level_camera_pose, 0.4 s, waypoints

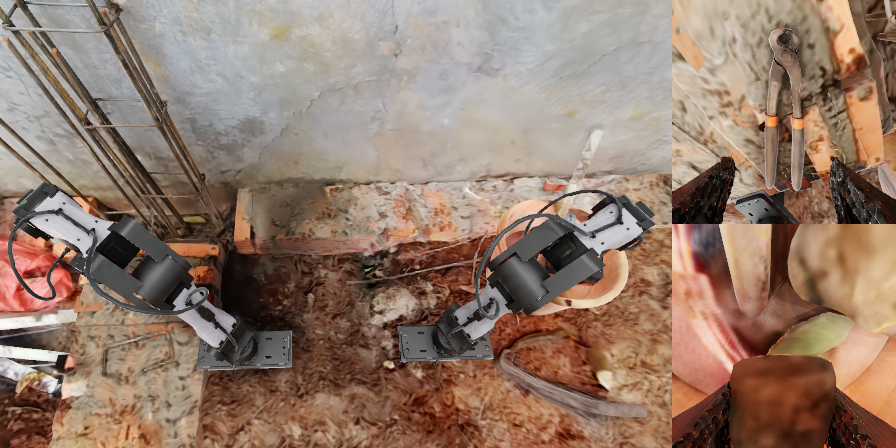R 500 855 312, 1 100 -8, 95 -4 -31, 53. L -471 830 327, 6 100 -3, 44 0 90, 66. Camera 948, 0 89 46, 100 0 0
R625714328501600492595496469053 L382708332506600497544500590066

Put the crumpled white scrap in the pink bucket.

R624717328497600493595501469070 L382707332507600497544500590066
